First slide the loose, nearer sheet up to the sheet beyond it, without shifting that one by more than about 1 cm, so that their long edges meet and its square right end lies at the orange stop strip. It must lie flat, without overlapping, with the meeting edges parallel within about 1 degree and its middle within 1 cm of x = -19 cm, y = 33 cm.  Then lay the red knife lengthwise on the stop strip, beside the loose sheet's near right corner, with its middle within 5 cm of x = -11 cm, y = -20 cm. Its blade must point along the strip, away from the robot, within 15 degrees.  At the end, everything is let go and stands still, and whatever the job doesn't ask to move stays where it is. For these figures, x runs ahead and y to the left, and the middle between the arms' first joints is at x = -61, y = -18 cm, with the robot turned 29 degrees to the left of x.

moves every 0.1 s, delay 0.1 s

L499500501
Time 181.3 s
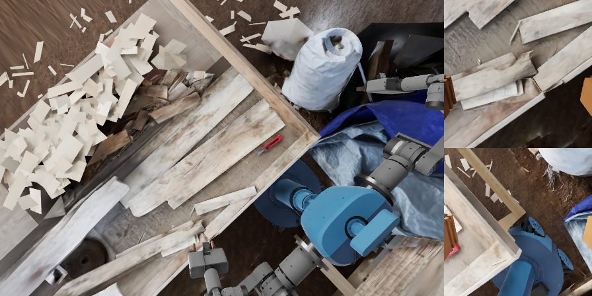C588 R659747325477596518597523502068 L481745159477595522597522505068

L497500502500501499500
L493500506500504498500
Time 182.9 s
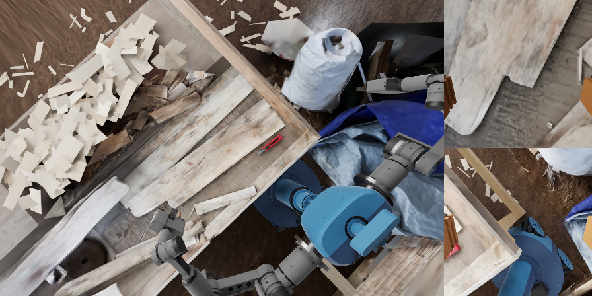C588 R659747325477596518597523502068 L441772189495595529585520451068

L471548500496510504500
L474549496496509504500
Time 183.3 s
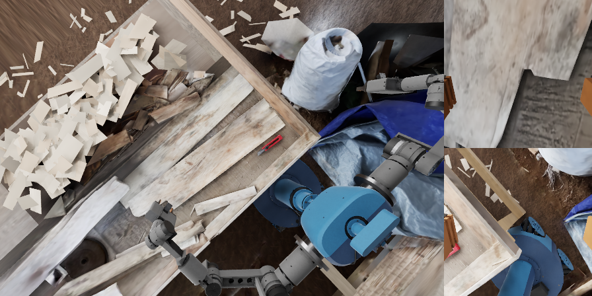C588 R659747325477596518597523502068 L429793189493597525574522436068

L484541488494507503500
L488537487495507503500
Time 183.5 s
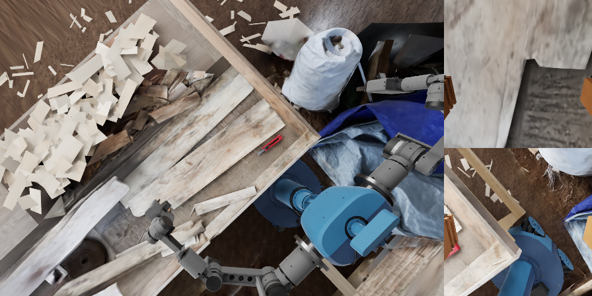C588 R659747325477596518597523502068 L424805187491598520567521429068

L490531487496506502500
L492524487496504501500
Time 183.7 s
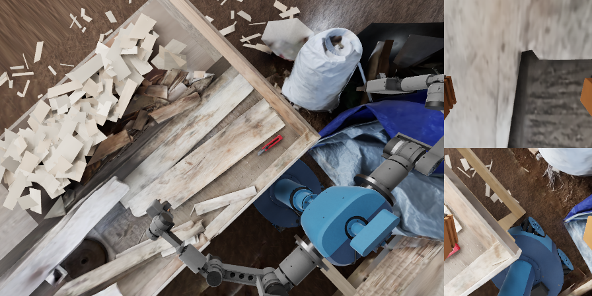C588 R659747325477596518597523502068 L422811185490598518563520425068

L495517490497502501500
L498509493
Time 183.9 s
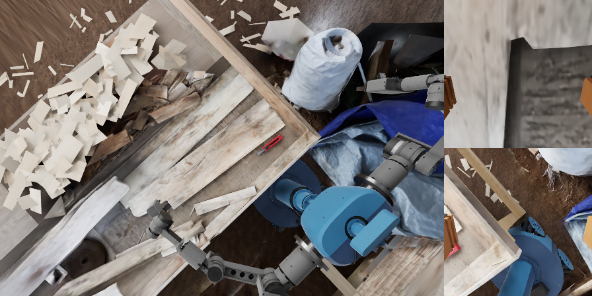C588 R659747325477596518597523502068 L421816183489598516560519423068

L499502495
L499499497
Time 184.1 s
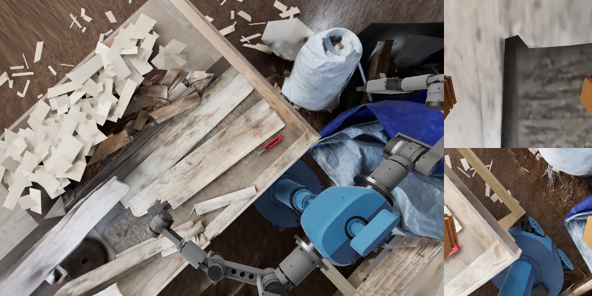C588 R659747325477596518597523502068 L421818183489598515560518422068

L499499497
L499499496
L499499496
L499499497
L499499498
hold
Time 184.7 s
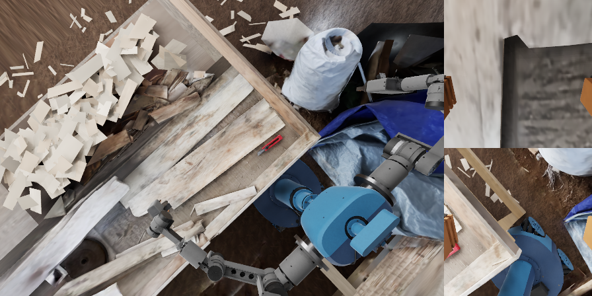C588 R659747325477596518597523502068 L421818182489598515560518422068

hold
hold
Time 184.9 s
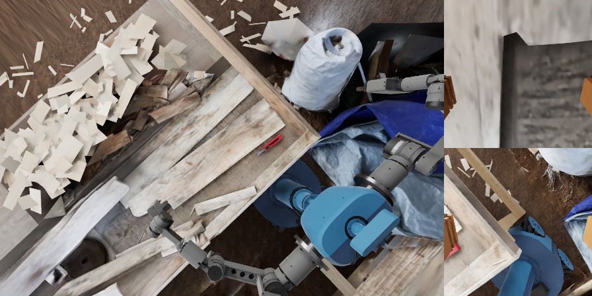C588 R658747325477596518597523502068 L421818182489598515560518422068

R498501501
R494502502499503499500
R489504505499507499500
R482507507498509498500
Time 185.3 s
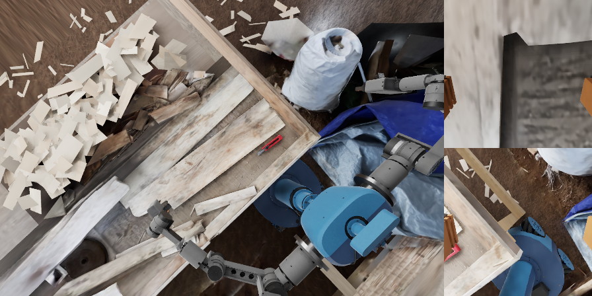C588 R657748325479596518598522499068 L421818182489598515560518422068

R476511507498510497500
R471516507498512497500
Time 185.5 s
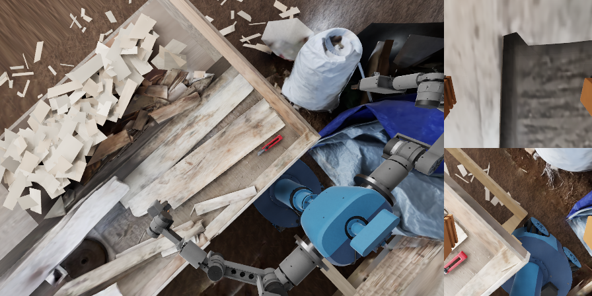C588 R652749327481597518597520491068 L421818182489598515560518422068

R466521506497514497500
R460527503497514496500
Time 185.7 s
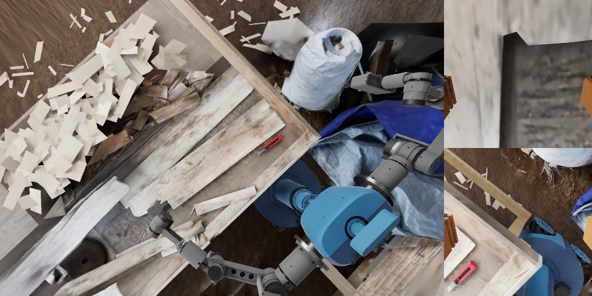C588 R646753329485597518596518480068 L421818182489598515560518422068

R456533499497514496500
R453539493497514497500
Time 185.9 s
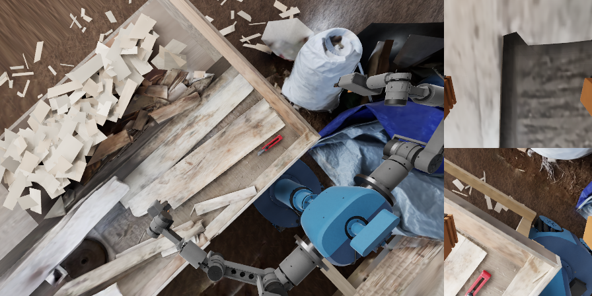C588 R637759329490598517594515468068 L421818182489598515560518422068

R452544487497514498500
R452549481497514498500
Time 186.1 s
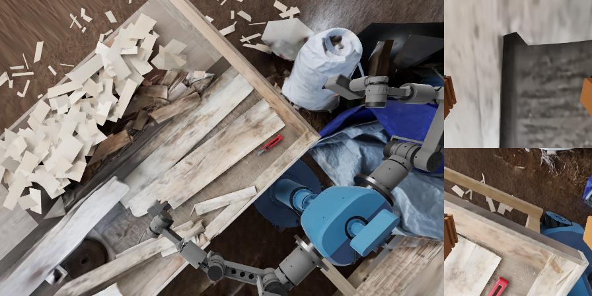C588 R626768328493598516589513457068 L421818182489598515560518422068

R454552474496513498500
R456554467496512499500
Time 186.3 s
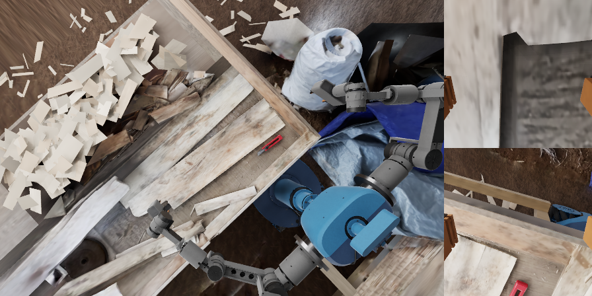C588 R616779324496599514583511446068 L421818182489598515560518422068

R459553462496512499500
R464551458495511499500
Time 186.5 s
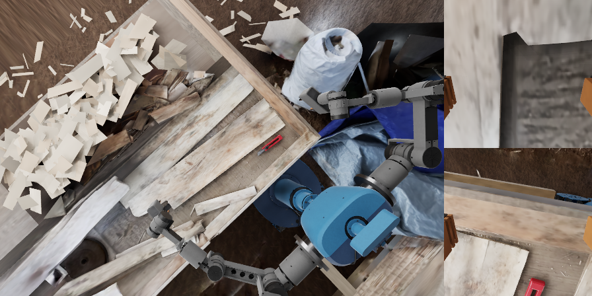C588 R607790316498599511577509437068 L421818182489598515560518422068

R469547456495510500500
R474541456495509500500
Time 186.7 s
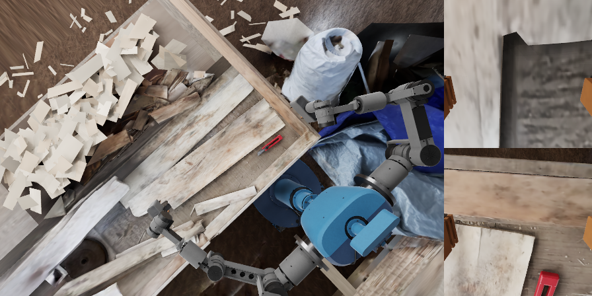C588 R599801307499600508571506430068 L421818182489598515560518422068

R480535460495507500500
R485529464496506500500
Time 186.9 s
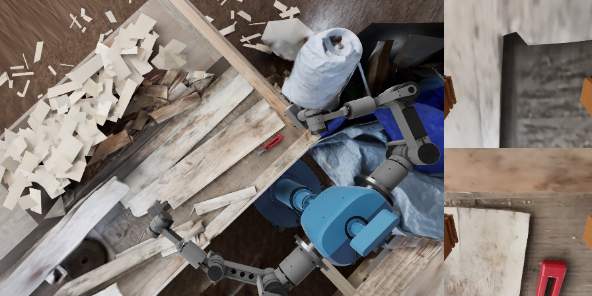C588 R594809298499600504566504425068 L421818182489598515560518422068

R490520473497504500500
R494511484498502500500
